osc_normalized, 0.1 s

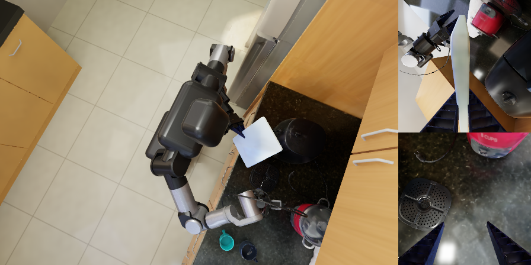R 484 -196 130, 45 18 -87, 37 -93 0, 75. L 265 79 166, 80 -55 22, 58 64 -51, 14. Camera 129 -209 1353, -8 17 -98, 91 41 0

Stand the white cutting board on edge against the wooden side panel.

[0.000, 0.000, 0.000, 0.000, 0.000, 0.000, -0.44, -0.001, -0.003, -0.002, 0.002, -0.002, -0.002, 1.00]
